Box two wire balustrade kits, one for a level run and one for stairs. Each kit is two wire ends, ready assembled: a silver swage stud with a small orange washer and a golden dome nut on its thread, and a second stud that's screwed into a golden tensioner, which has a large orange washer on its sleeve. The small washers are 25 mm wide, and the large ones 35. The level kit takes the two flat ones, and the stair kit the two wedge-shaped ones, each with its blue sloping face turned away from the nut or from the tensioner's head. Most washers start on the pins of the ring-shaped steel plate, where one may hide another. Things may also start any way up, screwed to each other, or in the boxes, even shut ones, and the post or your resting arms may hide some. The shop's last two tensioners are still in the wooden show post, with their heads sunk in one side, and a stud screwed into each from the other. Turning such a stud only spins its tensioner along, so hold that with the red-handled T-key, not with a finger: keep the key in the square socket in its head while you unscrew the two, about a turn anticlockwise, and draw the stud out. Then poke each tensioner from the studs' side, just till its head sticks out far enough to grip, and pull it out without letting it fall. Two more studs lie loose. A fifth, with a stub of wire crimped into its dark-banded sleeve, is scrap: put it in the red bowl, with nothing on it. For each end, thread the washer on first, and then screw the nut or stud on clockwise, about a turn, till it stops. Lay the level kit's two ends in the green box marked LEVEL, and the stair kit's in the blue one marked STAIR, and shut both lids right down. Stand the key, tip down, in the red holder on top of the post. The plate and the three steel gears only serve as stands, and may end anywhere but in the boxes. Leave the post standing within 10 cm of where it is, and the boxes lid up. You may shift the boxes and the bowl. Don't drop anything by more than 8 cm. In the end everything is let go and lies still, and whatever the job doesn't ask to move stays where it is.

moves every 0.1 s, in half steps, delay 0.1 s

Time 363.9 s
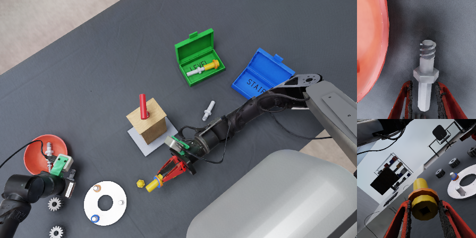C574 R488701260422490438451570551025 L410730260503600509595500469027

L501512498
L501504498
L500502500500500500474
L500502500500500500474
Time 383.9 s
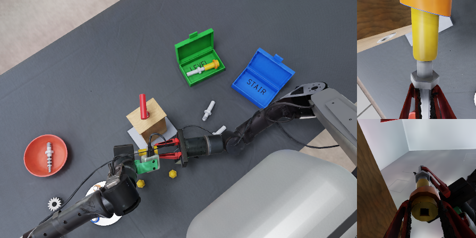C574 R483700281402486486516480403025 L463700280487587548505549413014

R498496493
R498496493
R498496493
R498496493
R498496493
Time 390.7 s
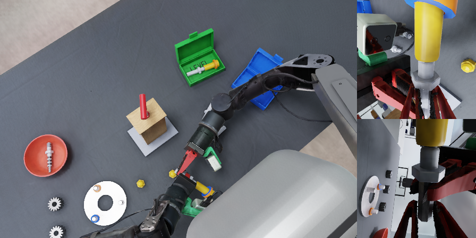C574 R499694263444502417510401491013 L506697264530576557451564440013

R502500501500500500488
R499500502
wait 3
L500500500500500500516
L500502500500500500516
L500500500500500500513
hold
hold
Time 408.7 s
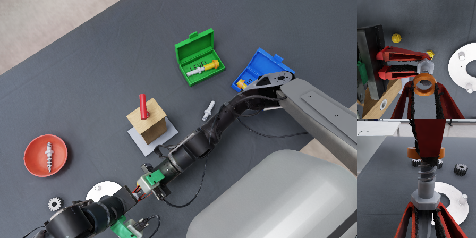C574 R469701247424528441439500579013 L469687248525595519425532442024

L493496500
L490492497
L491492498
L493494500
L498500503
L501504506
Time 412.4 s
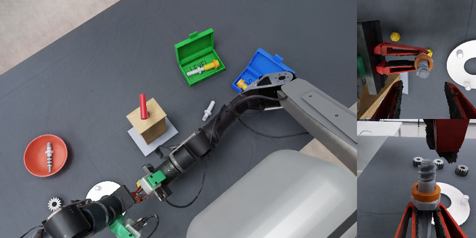C574 R472700246425526439437499578013 L468687249524595519425531442046

R586508496488494493490
R571508509491498495490
R559508518495500496490
R543506533 L498516509496506505500
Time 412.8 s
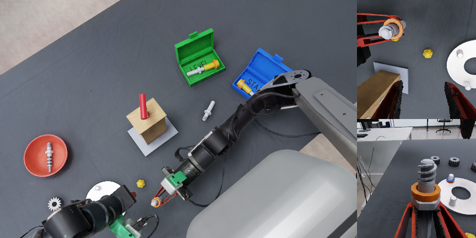C574 R486700245428523434433505574013 L468686249524595519424531442046

R534502541502502497490 L495532516491512511500
R521504564508506499490 L501572531488520519491
R514504584512510501490 L510604540485526523491
R508504594512512501490 L519618537483528522494
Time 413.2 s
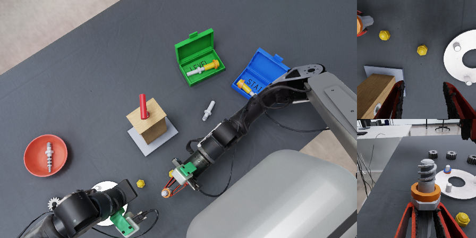C574 R492701252428525436435505575013 L466694253516598513417520448041

R505502595512512501490 L523614535484526521500
R502502562510508500490 L520590523488520516500
R501502531506504499490 L519568517490514510500
R501500508 L511546509492508507500
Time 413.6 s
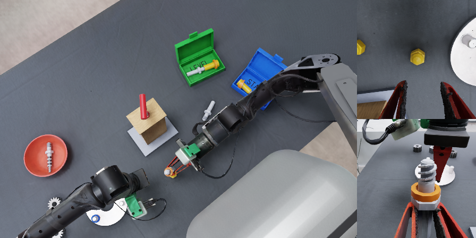C574 R493701265424528442439499579013 L468713259503600503408504461038

L504536505495504506500
L504528501
L503526500
L504516498
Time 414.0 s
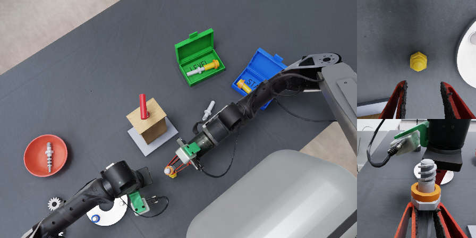C574 R493701266424528442439499579013 L468719260500600501407500464038

L501510498
L501506498
L501506498
L501504498
L501504498
L500504497
hold
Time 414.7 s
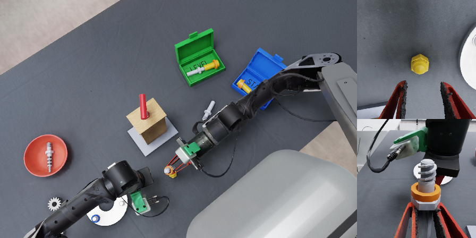C574 R493701266424528442439499579013 L469720260500600500407500464038

hold
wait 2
L503522500500500497500
L508544499
L511552496
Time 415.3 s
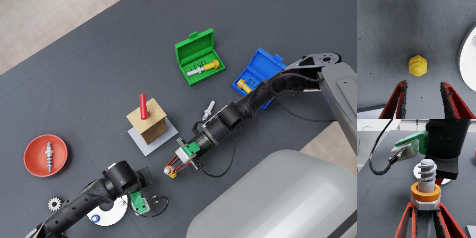C574 R493701266424528442439499579013 L468723260499600500407499464038

L512546497
L507532500
L504524501
L506512502
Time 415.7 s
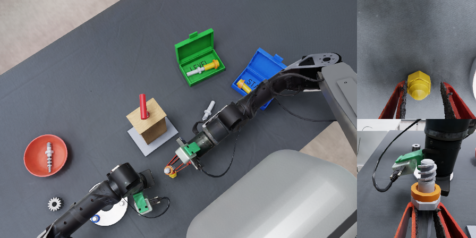C574 R493701266424528442439499579013 L469731260500600499407499464038

L504504501
L503500502501502498473
L503500502501502498473
L503500502501500498485
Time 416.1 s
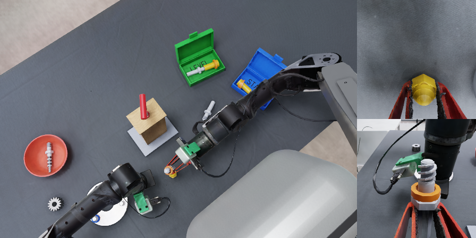C574 R493701266424528442439499579013 L469732259500600499407500464025

L503500502501500498487
L502500501500500500487
L500500500500500500487
L498468499
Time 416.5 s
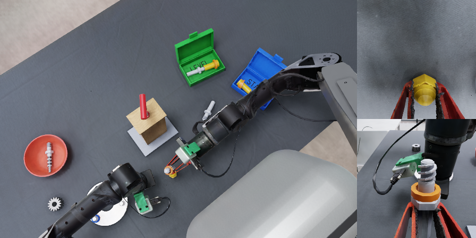C574 R493701266424528442439499579013 L469732260500600499407500464024

L497436498
L495446504
L488474506
L493496500
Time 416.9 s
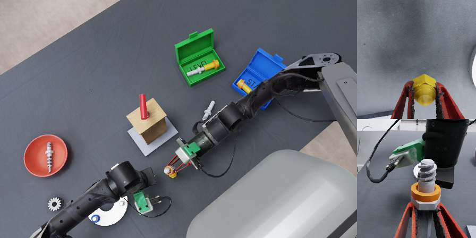C574 R493701266424528442439499579013 L471725261502600501406502465024

L494498498
L497498498
L496498499
hold
hold
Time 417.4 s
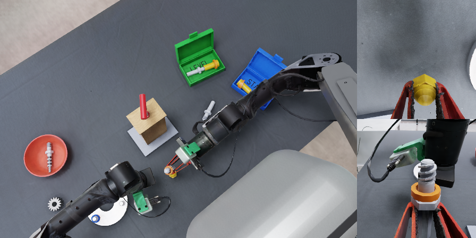C574 R493701266424528442439499579013 L470724260501600500406501465024

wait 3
R514508475498496496490
R529514449495492491490
R535514438493492490490 L502482501504476498490
R533518437492492491490 L503464500505454496490
R518522461498494493490 L503450502509426492490
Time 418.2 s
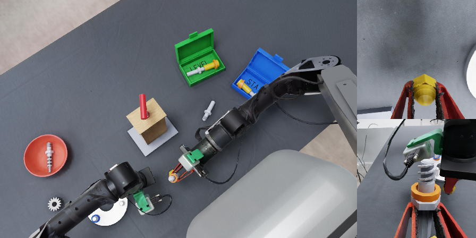C574 R498703260427531439437504577013 L470723260501600501412502453024

R503528480500498493490 L502448504510404487490
R482522507508502493490 L502448504509398485490
R466520527514504495490 L500448503508398483490
R457516540517504498490 L503448502507400480490
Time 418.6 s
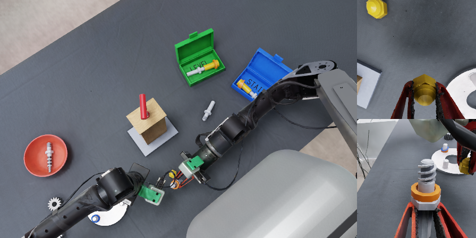C574 R498708257430537439437506577013 L470713260507599509464511408024

R450512545518506499490 L503446502506400479490
R468504526511504499490 L502446504503400477490
R485498506 L502448504502400474490
R497498498 L502448504502400471490
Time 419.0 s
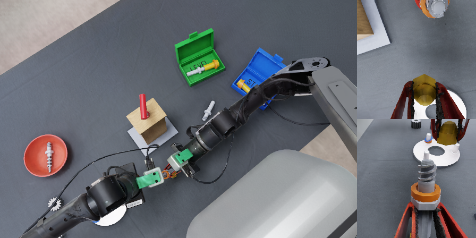C574 R491711264428544446439500580013 L471703261512598519540512409024

L504448501499400469490
L504448501497402468490
L506448502496402466490
L509448502495404464490
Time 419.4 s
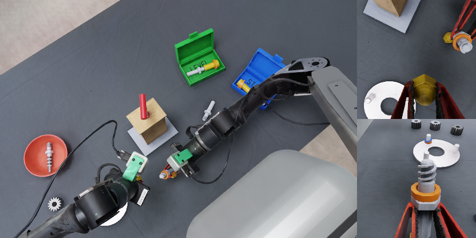C574 R491711264428544445439500579013 L472694261517595527592494462024

L512448504495404461490
L519456502490414460490
L523464500489422461490
L534482501482422458490
